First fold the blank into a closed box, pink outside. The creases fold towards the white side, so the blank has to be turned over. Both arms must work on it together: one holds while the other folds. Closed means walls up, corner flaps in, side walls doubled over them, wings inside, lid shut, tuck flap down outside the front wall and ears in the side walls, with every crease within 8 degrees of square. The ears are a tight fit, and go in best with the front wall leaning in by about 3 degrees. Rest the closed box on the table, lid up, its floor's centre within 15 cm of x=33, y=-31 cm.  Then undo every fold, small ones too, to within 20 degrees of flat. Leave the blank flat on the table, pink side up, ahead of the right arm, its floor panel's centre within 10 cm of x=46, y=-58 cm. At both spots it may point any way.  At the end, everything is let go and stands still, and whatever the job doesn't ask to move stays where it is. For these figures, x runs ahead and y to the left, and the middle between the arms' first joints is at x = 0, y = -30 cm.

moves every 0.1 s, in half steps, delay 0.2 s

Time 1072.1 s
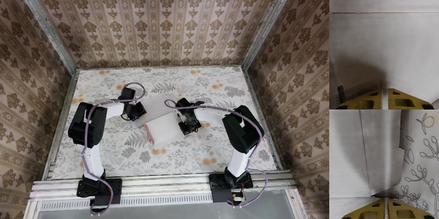C560 R533735349497600504590501543000 L472735379546584529576446536000

R503502502 L477564450476500515500
R500476503 L476564452476500515500
R498450503 L476564452476500515500
R498424503 L477564450476500515500
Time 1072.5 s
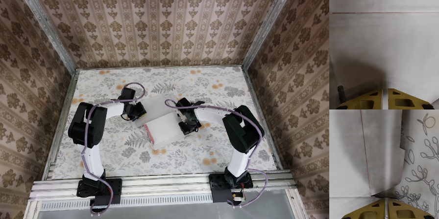C560 R533735349497600504590501544000 L472735379546584529576446536000

R492400507 L477564450476500515500
R495412504 L476564452476498515500
R500432497 L476564452476500515500
R506456489 L477564450476500515500
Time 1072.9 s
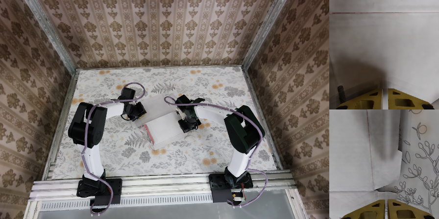C560 R531728351496600505590502544000 L472735379546584529576446536000

R506464489 L477564450476500515500
R502464494 L476564452476498515500
R498466499 L476564452476500515500
R497474500 L476564452476500515500
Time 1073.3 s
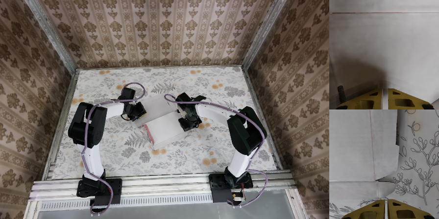C560 R533726349497600503590501544000 L472735379546584529576446536000

R500488500 L476564452476500515500
L479564452476500515500
L477564450476500515500
L476564452476500515500
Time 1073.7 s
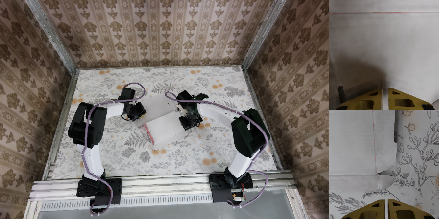C560 R532722350496600505590501544000 L472735379546584529576446536000

L476564452476500515500
L476564452476500515500
L476564452476500515500
L477564450476500515500
L477564450476500515500
L476564452476500515500
L476564452476498515500
L476564452476500515500
L477564450476500515500
L476564452476500515500
L476564452476500515500
R487496518499498504500 L476564452476500515500
R473490532498498509500 L477564450476500515500
R461486545498498513500 L477564450476500515500
R457492543494496515500 L476564452476500515500
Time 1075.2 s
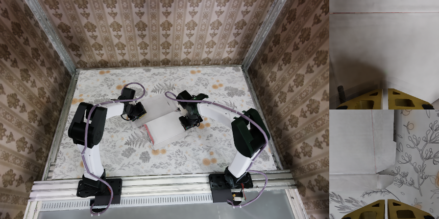C560 R531721352495600507590502543000 L472735379546584529576446536000

R463498535488496516500 L476564452476500515500
R466498532486494515500 L477564450476500515500
R463498532485492516500 L477564450476500515500
R461496531485490516500 L476564452476498515500
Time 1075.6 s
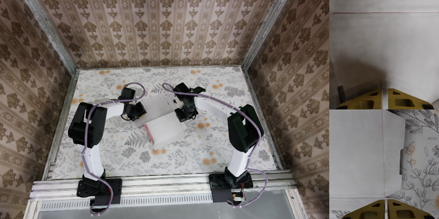C560 R525718360489599509590507542000 L472735379546584529576446536000

R460498530485490516500 L477564450476500515500
R461498528485490516500 L476564452476500515500
R461498528484490518500 L476564452476500515500
R461500528484492518500 L477564450476500515500
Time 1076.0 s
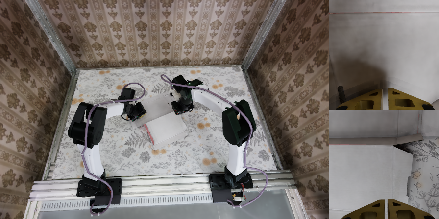C560 R519715368481598508589514543000 L472735379546584529576446536000

R463508525484490518500 L476564452476500515500
R466518522485490516500 L476564452476498515500
R466524519484490518500 L476564452476498515500
R466526522486490519500 L476564452476498515500
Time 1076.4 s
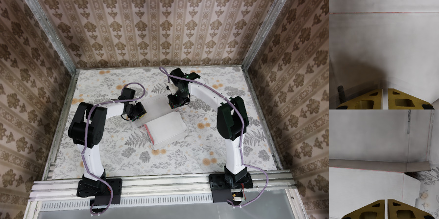C560 R512713376472596506587522544000 L472735379546584529576446536000

R463526525487490520500 L476564452476500515500
R462524527487490520500 L476564452476500515500
R462522527489488522500 L476564452476500515500
R462522527489488522500 L477564450476500515500
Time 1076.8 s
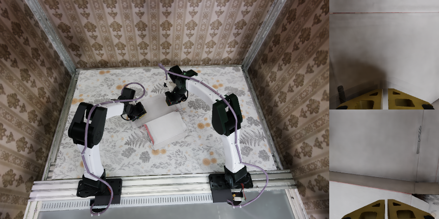C560 R507715382465594503585530544000 L472735379546584529576446536000

R475522513489490514500 L476564452476500515500
R476522512489490514500 L476564452476500515500
R477522508489490514500 L476564452476498515500
R476522512489490514500 L477564450476500515500
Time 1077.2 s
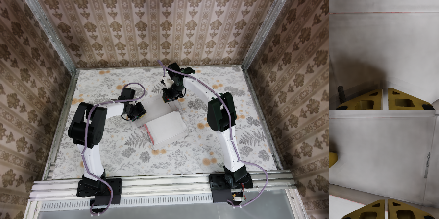C560 R503716386460591502582535545000 L472735379546584529576446536000

R484522505489492512500 L477564450476500515500
R488522503489492512500 L476564452476498515500
R489522502490492510500 L477564450476500515500
R486522505490492510500 L476564452476500515500
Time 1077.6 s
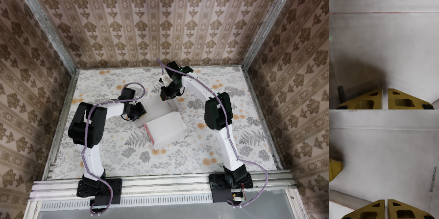C560 R500717389456590500580539546000 L472735379546584529576446536000

R485522506490492510500 L477564450476500515500
R486524505490492510500 L476564452476500515500
R489524502490492510500 L476564452476498515500
R494524495490492510500 L476564452476500515500
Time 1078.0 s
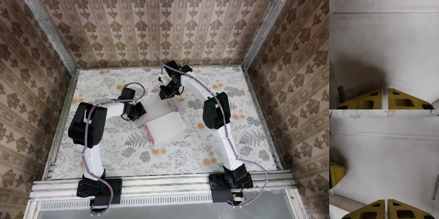C560 R498717391454589500579541546000 L472735379546584529576446536000

R496522495490492507500 L477564450476500515500
R498520493491492506500 L476564452476500515500
R498520493491492506500 L476564452476500515500
R499522492491492506500 L476564452476500515500
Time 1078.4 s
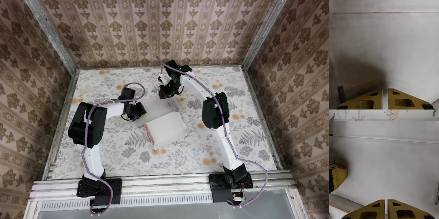C560 R497717392452588499578543546000 L472735379546584529576446536000

R498522493492492507500 L477564450476500515500
R499520494494494505500 L477564450476500515500
R499512494495496504500 L476564452476498515500
R498504496 L477564450476500515500
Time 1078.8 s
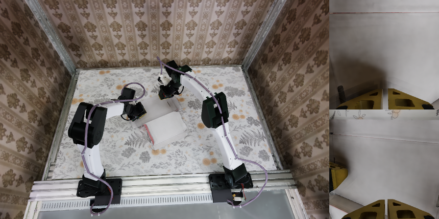C560 R497719392451587496576545546000 L472735379546584529576446536000

R498502496 L477564450476500515500
L477564450476500515500
L476564452476498515500
R500524500 L476564452476498515500
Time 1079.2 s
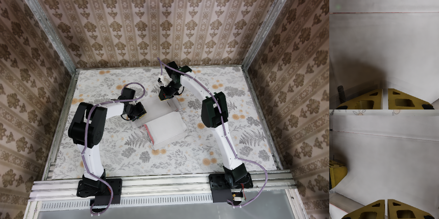C560 R497720391450586494575547547000 L472735379546584529576446536000

R500548500 L476564452476500515500
R501574498 L476564452476500515500
R499582504 L476564452476498515500
R494554511506500502500 L477564450476500515500
R494540515508500503500 L476564452476500515500
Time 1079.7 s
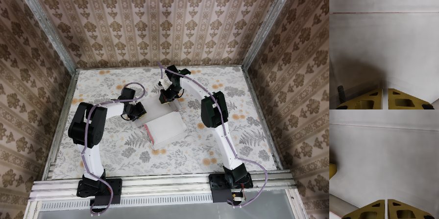C560 R498728389451587491576547545000 L472735379546584529576446536000

R495528514508500503500 L476564452476500515500
R496528509508500503500 L477564450476498515500
R498534506 L477564450476500515500
R499526504 L476564452476500515500
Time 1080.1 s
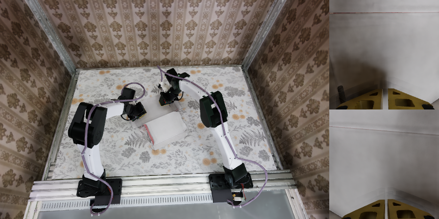C560 R497733390450587492575547546000 L472735379546584529576446536000

R497516508 L476564452476498515500
R500522503 L476564452476498515500
R506532495 L477564450476500515500
R510540490 L476564452476500515500
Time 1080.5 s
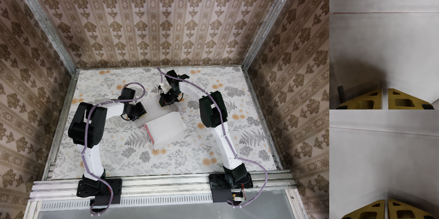C560 R497735390450586493575547546000 L472735379546584529576446536000

R513544490504500495500 L476564452476500515500
R516550489502502491500 L476564452476500515500
R518550489501502488500 L477564450476500515500
R520556487501502486500 L477564450476500515500
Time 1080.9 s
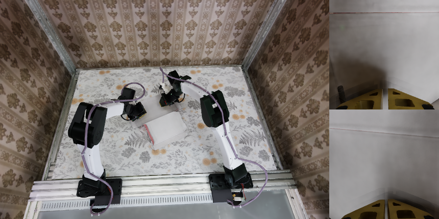C560 R497735390445583493572552546000 L472735379546584529576446536000

R521560486501502486500 L476564452476498515500
R523566482500502483500 L476564452476498515500
R524570481500502483500 L477564450476500515500
R524570481499502482500 L476564452476498515500
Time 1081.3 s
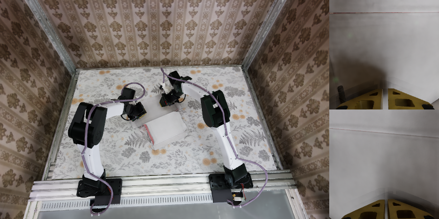C560 R497735390443582494571553547000 L472735379546584529576446536000

R526568482497502480500 L476564452476498515500
R524570481496502479500 L477564450476500515500
R524570481496502479500 L477564450476500515500
R524570481496502479500 L476564452476500515500
